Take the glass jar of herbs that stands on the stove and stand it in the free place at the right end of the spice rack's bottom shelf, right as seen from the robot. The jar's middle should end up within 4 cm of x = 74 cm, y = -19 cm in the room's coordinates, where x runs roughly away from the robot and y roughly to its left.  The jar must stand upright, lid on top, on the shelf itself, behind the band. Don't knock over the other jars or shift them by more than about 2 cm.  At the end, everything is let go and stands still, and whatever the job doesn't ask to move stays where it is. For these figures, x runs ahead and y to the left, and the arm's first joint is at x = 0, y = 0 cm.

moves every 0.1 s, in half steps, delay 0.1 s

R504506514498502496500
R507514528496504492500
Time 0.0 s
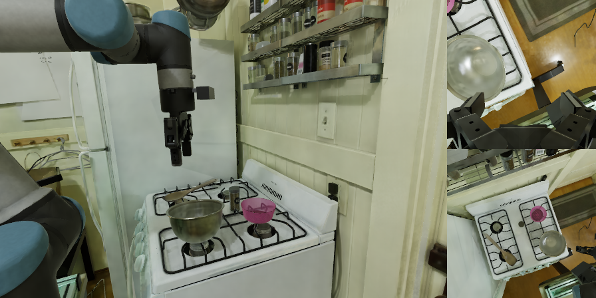C513 R475537379501600499491499400085

R512526558495508482500
R518540583491510474500
R523556617487516464500
R528570645485518456500
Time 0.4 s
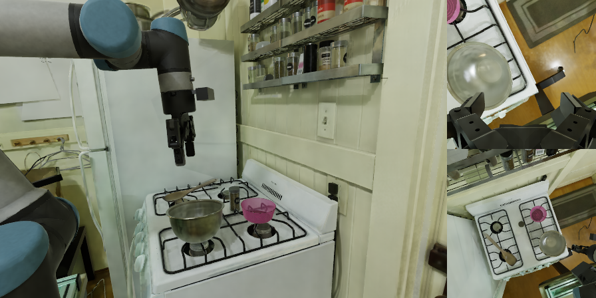C513 R476538384507600496488497401085

R533582671484522448500
R535590689482524441500
R536594699482526439500
R534598705480526437500
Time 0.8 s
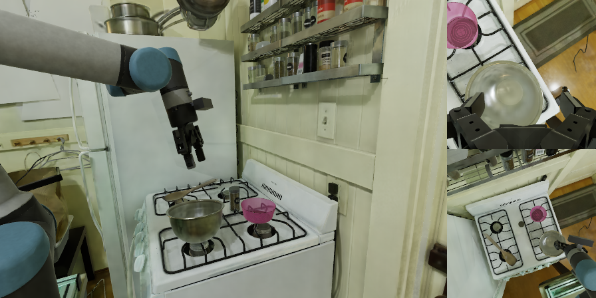C513 R481547403527596488478493403085

R534598705480526435500
R534600705480526435500
R534604699482526437500
R534606695482524437500
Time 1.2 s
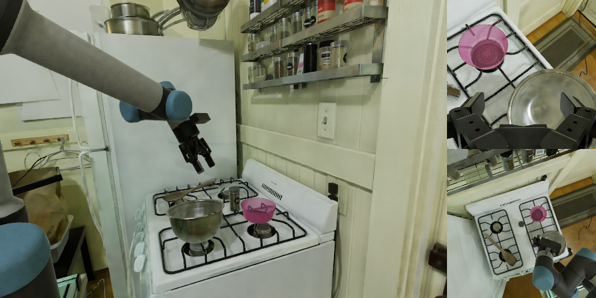C513 R486558427548584475466492406085

R533610687482524441500
R531614681482522443500
R527616665484520448500
R524614649485518454500
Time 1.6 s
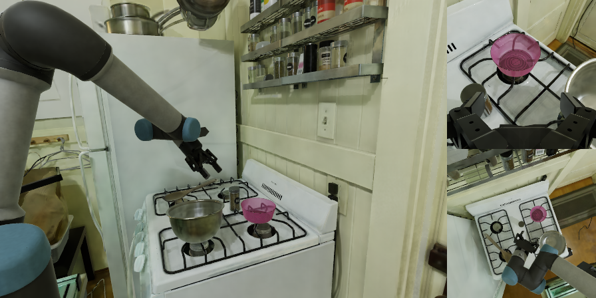C513 R491570450564568463454495411085

R518604623487514462500
R515590598489512468500
R510566566493508478500
R505544540494504486500
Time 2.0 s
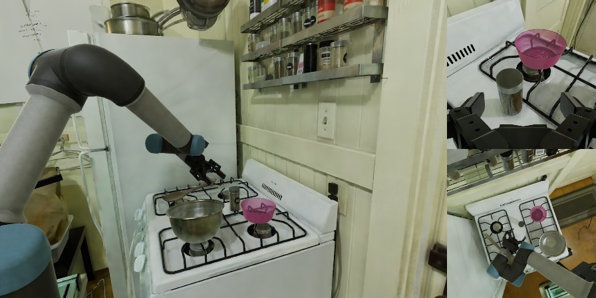C513 R494582465572554456448499415085

R501526522496502494500
R498516510
R498510504
R498508502
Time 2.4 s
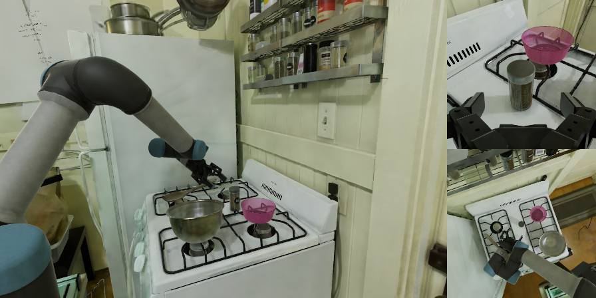C513 R495586469573550454446500416085

R498506500
R498504500
hold
hold
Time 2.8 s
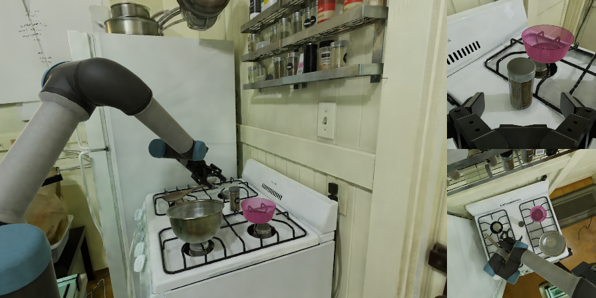C513 R494587469573550453446500416085

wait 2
R510506494500500500493
R518516489500500500493
R533528481500500500485
R543540473500500500485
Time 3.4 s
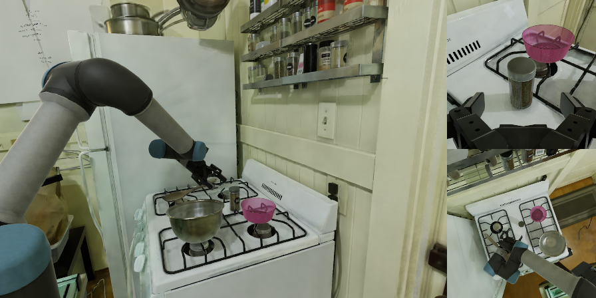C513 R495587469573550454447500415083

R555548466500500500488
R563554460500500500492
R563556458
R563554458
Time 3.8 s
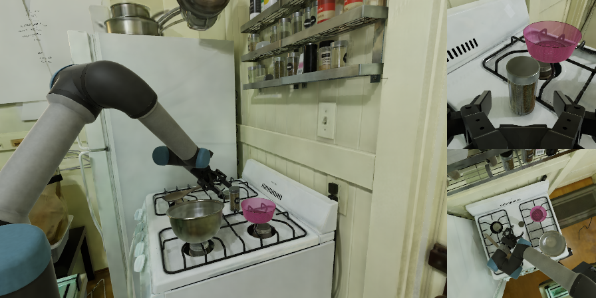C513 R501592466573550454447500415070

R557548462
R551542465
R541532471
R533526475
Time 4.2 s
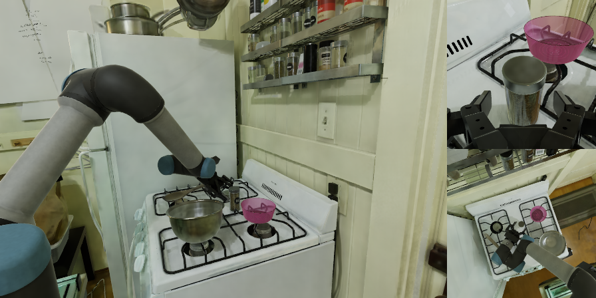C513 R507598462573550454447500415070

R523518481
R514512486
R508508490
R506506492
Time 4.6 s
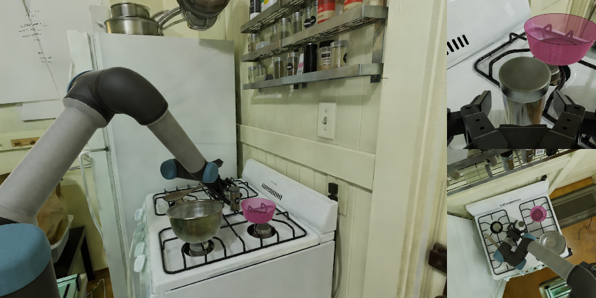C513 R510600461573550454447500415070

R504504492
R504504494
R504502494
R502502496
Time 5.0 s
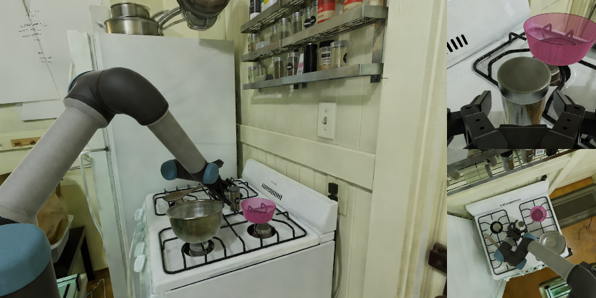C513 R510600460573550454447500415070

hold
hold
hold
R500500502500500500460
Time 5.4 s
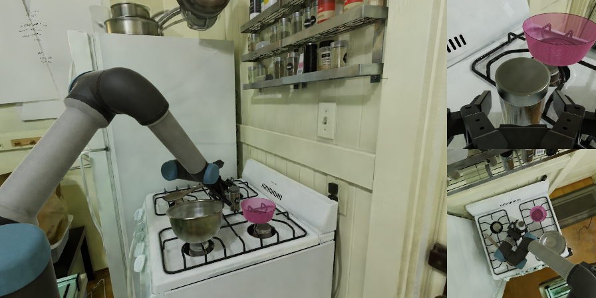C513 R511601459573550454447500415070

R500500502500500500460
R500500502500500500460
hold
R500498502500500500460
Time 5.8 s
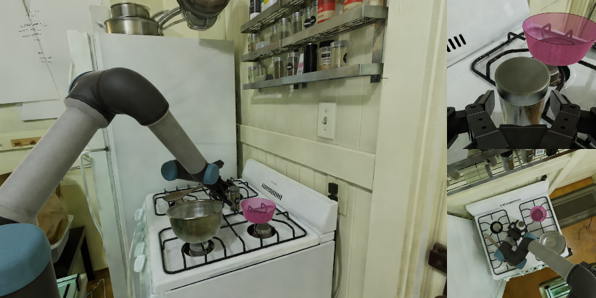C513 R511601459573550454447500415056

R500498502500500500460
R500498502500500500460
R500498502500500500460
R500474502500500500460
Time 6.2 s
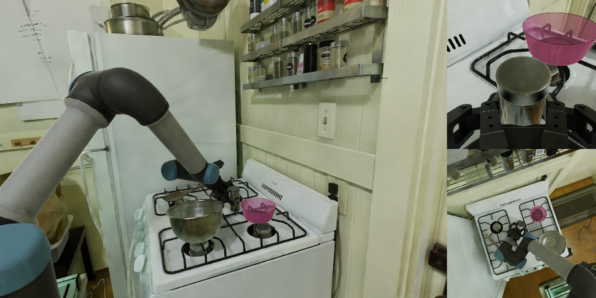C513 R511601459573550454447499415040

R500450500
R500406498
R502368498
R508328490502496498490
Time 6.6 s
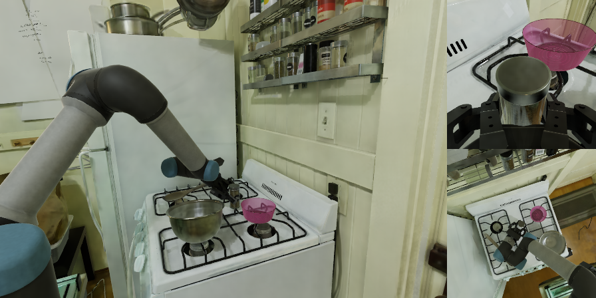C513 R511596459573550453447499415040

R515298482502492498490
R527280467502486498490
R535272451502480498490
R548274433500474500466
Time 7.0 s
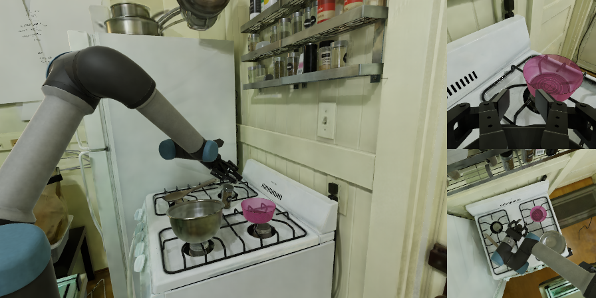C513 R512575458574550456449499414031

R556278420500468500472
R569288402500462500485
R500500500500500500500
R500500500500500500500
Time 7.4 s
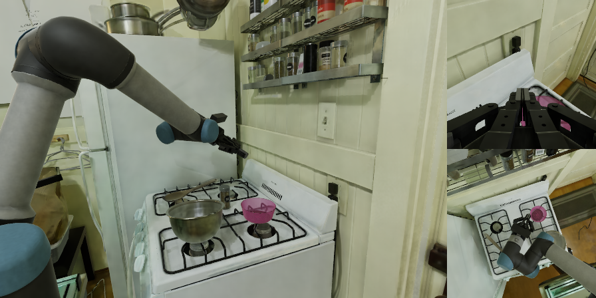C513 R519549450579550465460499408001

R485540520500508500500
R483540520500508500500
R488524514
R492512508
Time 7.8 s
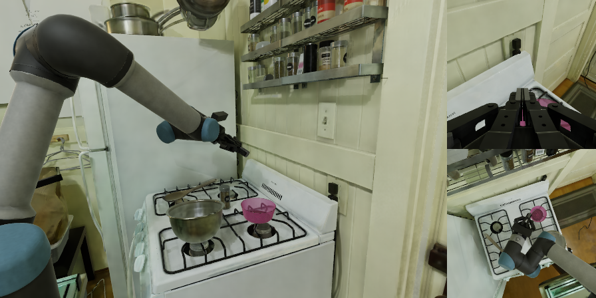C513 R519551451578551464459499409001

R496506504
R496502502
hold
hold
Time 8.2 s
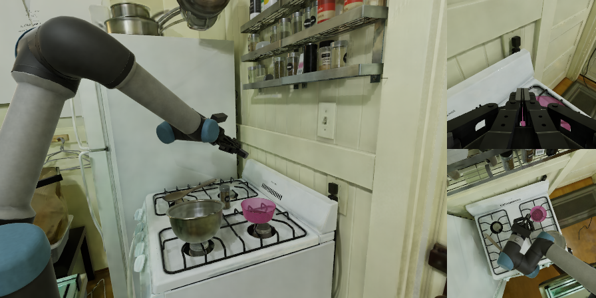C513 R518552451578551464458499409001

hold
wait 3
R490512508500502500540
R480522515500504500540
R457546533500508498540
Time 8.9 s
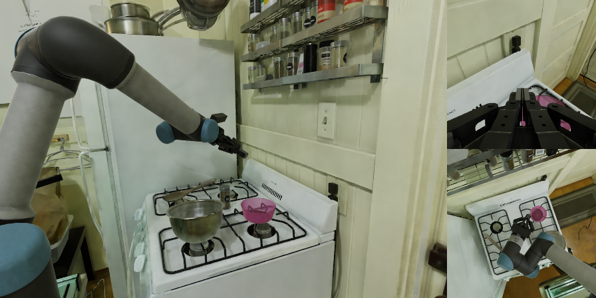C513 R518552451578551464458499409001

R441566548500510498540
R418590566500514498540
R402606579500516498540
R400610581500516498540
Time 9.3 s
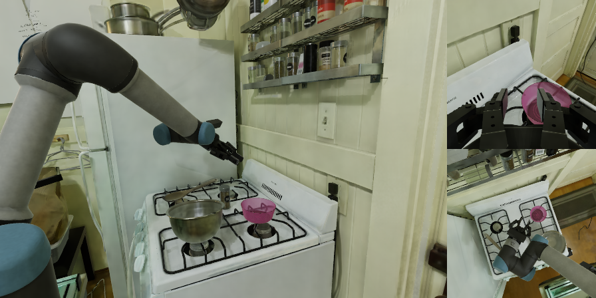C513 R511559457577550461455499411038

R402606579500516498540
R418588566500514498540
R432572554500512500532
R455548537500508500519
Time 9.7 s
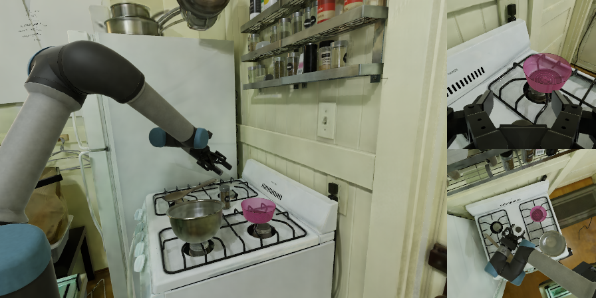C513 R500571466575550456449500414072

R473530523500504500507
R486518512
R494510506
R496506504
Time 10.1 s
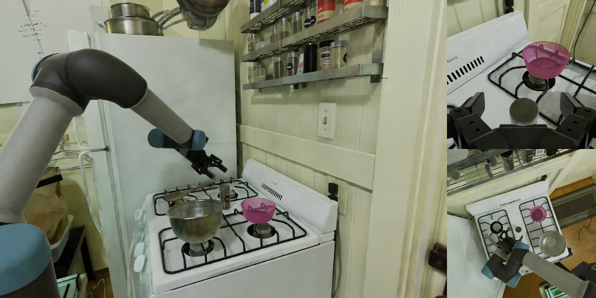C513 R495576469574550454447500415085

R498504502
hold
hold
hold
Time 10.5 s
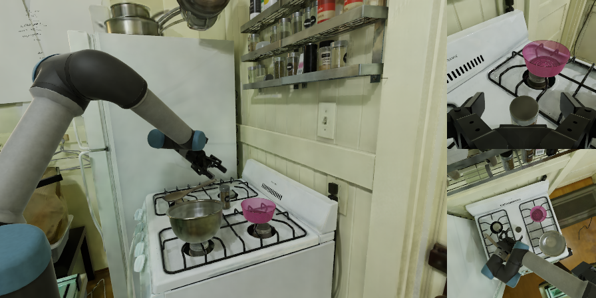C513 R495576469574550454447500415085

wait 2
R502514498500500500493
R504528496500500500493
R506548494500500500485
R506566490500500500485
R510582486500500500488
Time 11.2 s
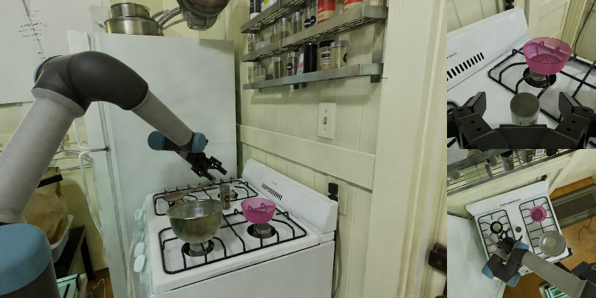C513 R495579470574550454447500415079

R512596484500502500493
R519596481
R525594479
R527582477
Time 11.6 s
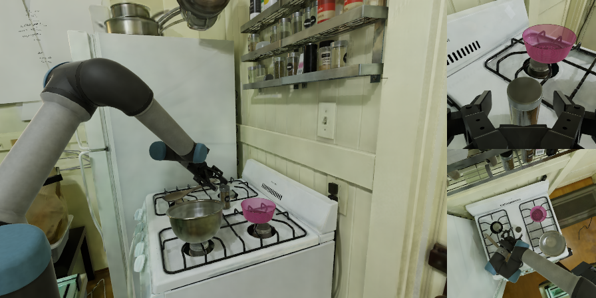C513 R496589468573550454447500415070

R531570475
R527554477
R525542479
R518528485
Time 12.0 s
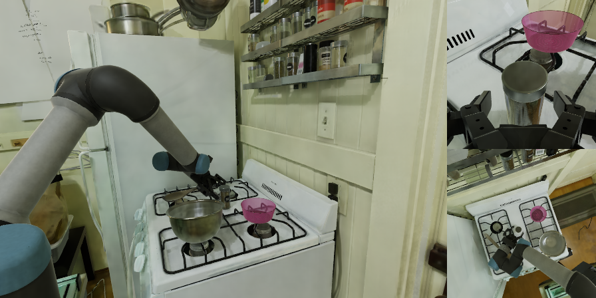C513 R499598466573550454447501415070

R512518488
R508510490
R506506492
R504504492
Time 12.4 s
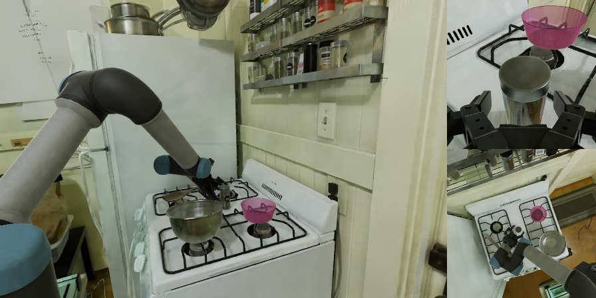C513 R500600466573550454447501416070

R504502494
R502502494
R502500496
hold
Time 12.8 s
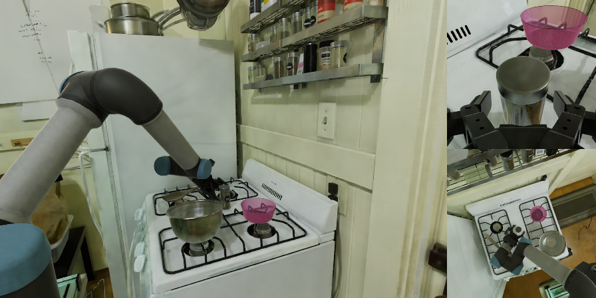C513 R501601465573550454446500416070

R500498500500500500496
hold
R498498502500498500460
R498498502500498500460
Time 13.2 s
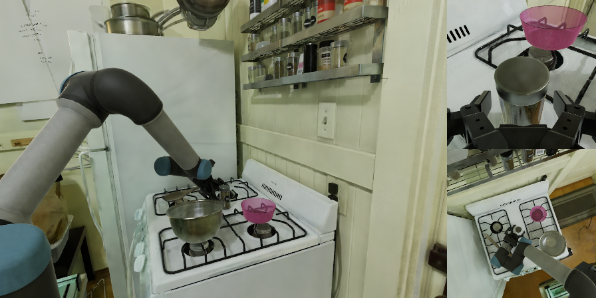C513 R501601464573550453446500416069

R498498502500500500460
R500498502500500500460
R500498502500500500460
R500498504500500500460
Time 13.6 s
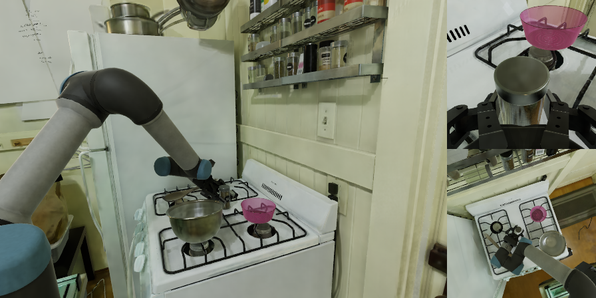C513 R501601464573550453447500415043

R500498504500500500460
R500498504500500500460
R500498502500500500460
hold
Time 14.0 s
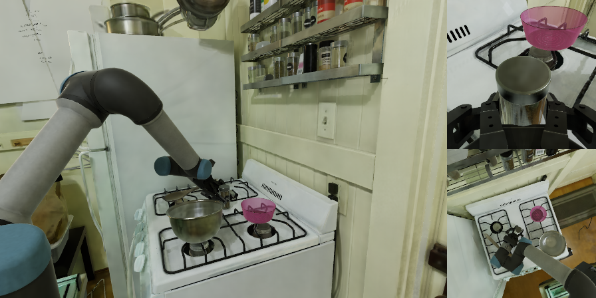C513 R501601464573550453446500416040

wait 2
R498478500
R500454500
R500412500
R502378498
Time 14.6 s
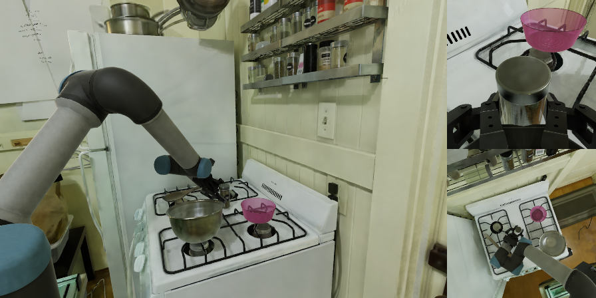C513 R501599464573550453447499416040

R508338490502496500490
R515310482502492500490
R527292469502488500490
R537284453500484500490
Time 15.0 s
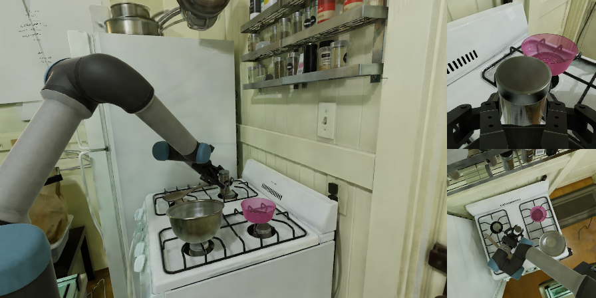C513 R502582464574550455448500415040

R552286435500478500490
R562290422500472498490
R577300406500466498490
R585310392500462498490
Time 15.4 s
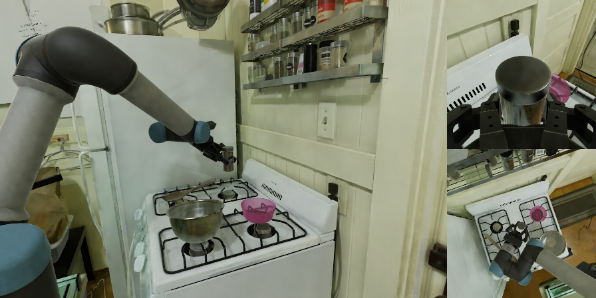C513 R507557458577550461456500410040

R593320381500458498490
R600328373500454498490
R604334369500452498490
R606338365498450498490
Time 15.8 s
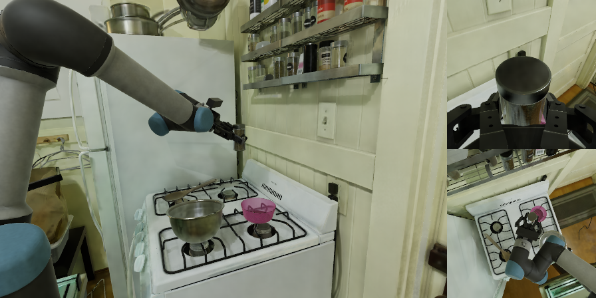C513 R518535446583551475471500404040

R608338365498450496490
R608338365498450496490
R606338365500450496490
R606338365500450496490
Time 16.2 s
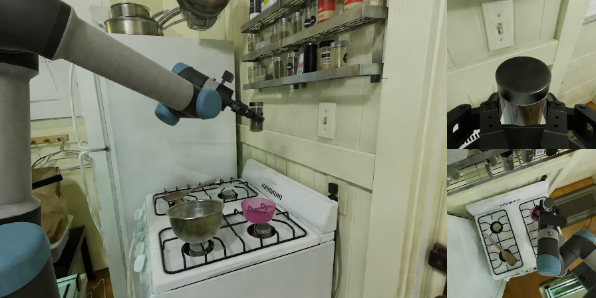C513 R531516430586551493492500400040

R604340363500450498490
R604340363500450498490
R598346369500452498490
R594350375500454496490
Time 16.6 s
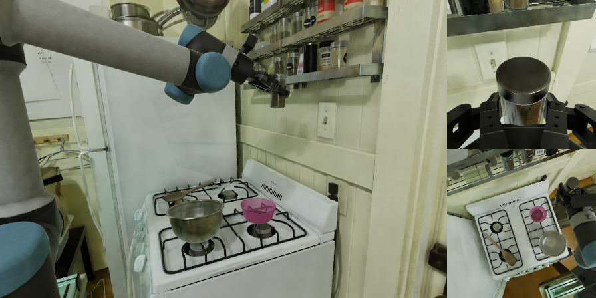C513 R544497415585551511513500401040

R581368390500460496490
R571382404500466496490
R554406424500472498490
R542426439500478498490
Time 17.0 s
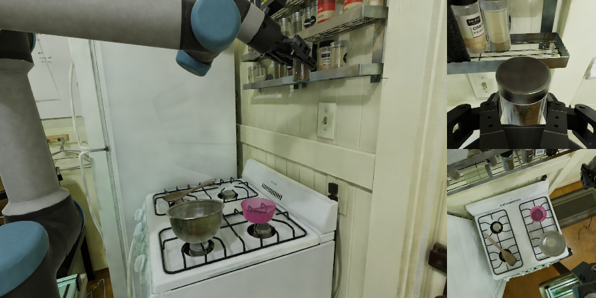C513 R555482402583550526530500405040

R527450459500486498490
R517468472500492498490
R508480484
R504490490
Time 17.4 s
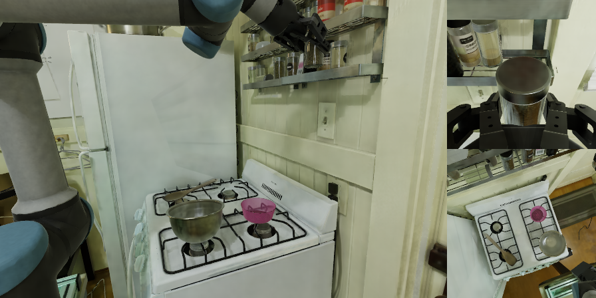C513 R559475396581550532537500407040

R502494492
R500496494
R500498496
hold
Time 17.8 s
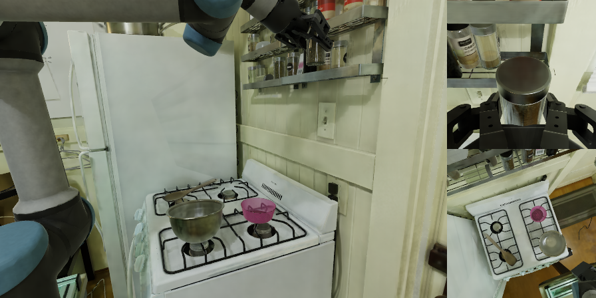C513 R559474395581549532537500407040

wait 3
R510500506
R522500509
R538500515
R553502520500502500490
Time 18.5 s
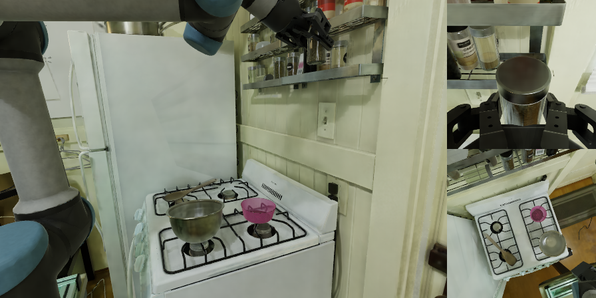C513 R560474395581549532537500407040

R563504526
R569504528
R573504530
R575504532
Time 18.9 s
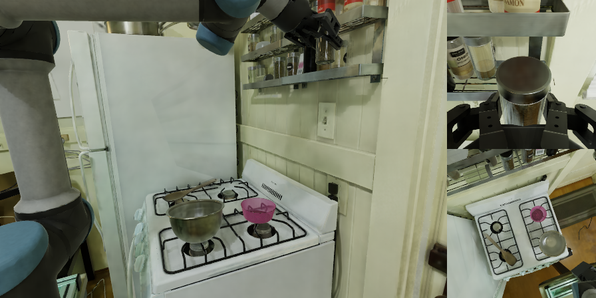C513 R567473397581549531536500407040

R575506532
R575506532
R569506530
R563506528
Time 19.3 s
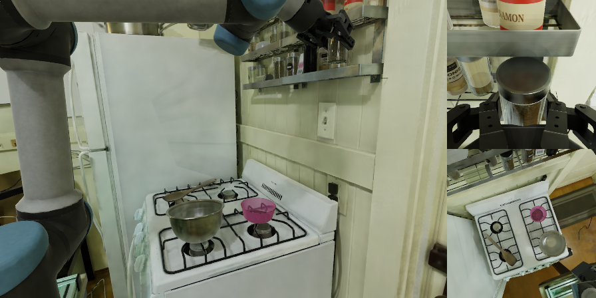C513 R575473401582549531536500407040

R553506526
R547506523
R541508521
R537508519
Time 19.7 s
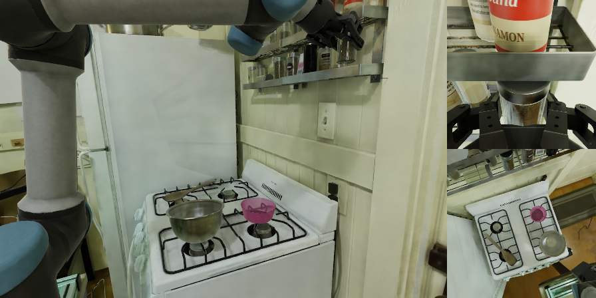C513 R582473403582549531536500407040

R532514517
R528520515
R522528513
R516532510
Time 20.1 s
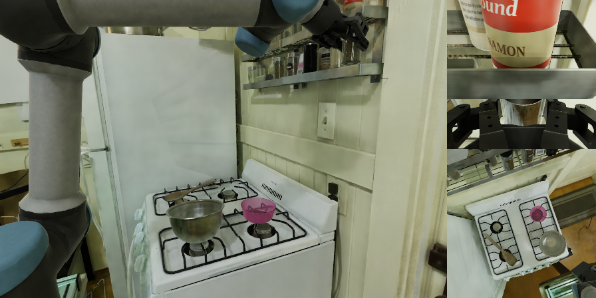C513 R586474405582549531536500407040

R512534508
R510534508
R508530508
R506526506
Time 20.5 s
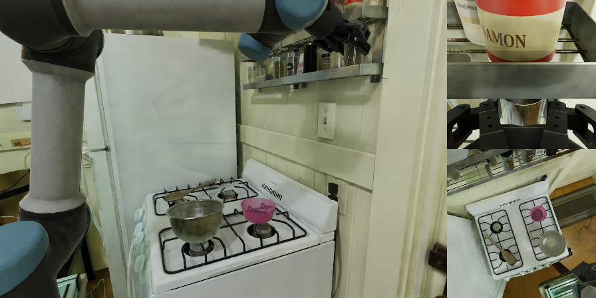C513 R587476405582548531536500407040

R504520506
R504518506
R504516506
R502516506
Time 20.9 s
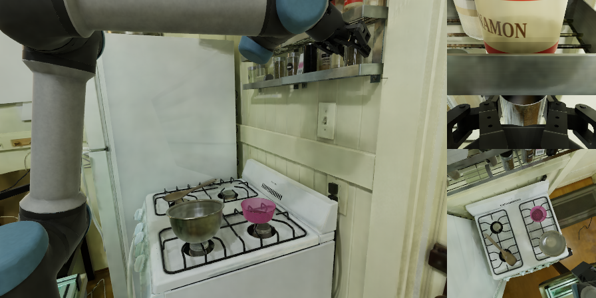C513 R587477405582548531536500407040

R502514506
R502510504
R500506502
hold
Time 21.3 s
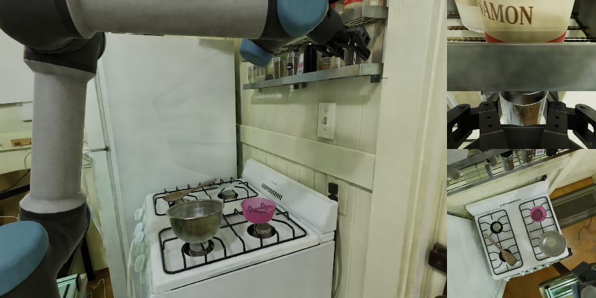C513 R588479406581549531536500407040

hold
hold
R500498498500500500520
R500498498500500500520
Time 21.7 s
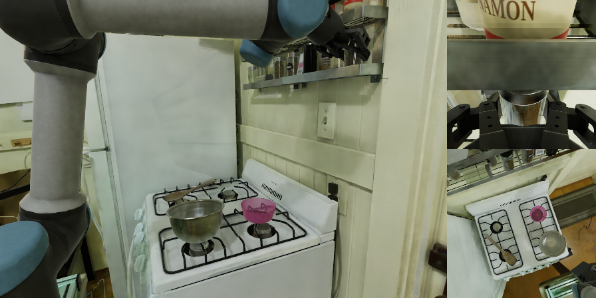C513 R588479406581549531536500407040

R500498498500500500520
R500498498500500500520
R492498496500500500520
R484498494500500500509
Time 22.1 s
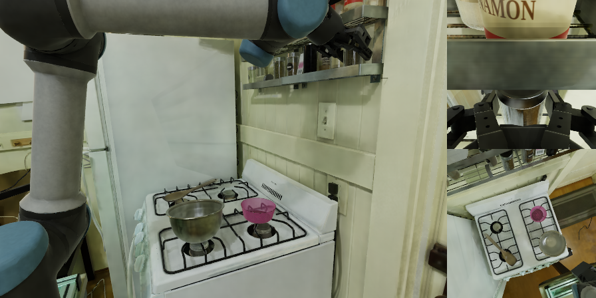C513 R588479406581549531536500407055

R462496485
R445492476
R415488466
R393486457
